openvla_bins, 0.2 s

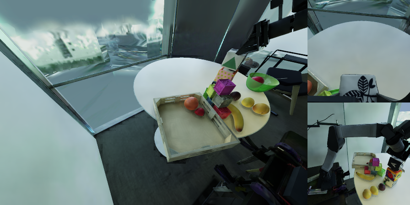R 423 -246 470, -60 -3 80, 70 -50 50, 65. Camera 423, 0 -69 -72

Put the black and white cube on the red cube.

128 129 129 127 127 128 187
